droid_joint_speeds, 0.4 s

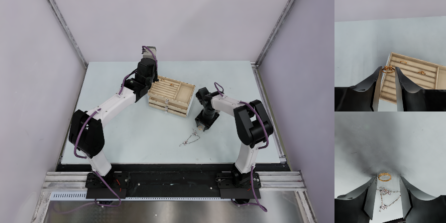R joints 23 106 65 -47 4 64, 280 -163 15, 7 -6 -100, -65 -76 0, 37. L joints -31 98 82 -7 -24 -11, 468 98 249, 93 -9 -36, -9 -100 2, 20. Camera -181 14 952, 51 1 -86, 0 -100 -1

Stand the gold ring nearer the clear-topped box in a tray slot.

[-0.12, 0.21, 0.38, -0.25, -0.27, -0.90, 0.56, 0.05, 0.28, -0.42, 0.94, 0.27, 0.09, 0.89]
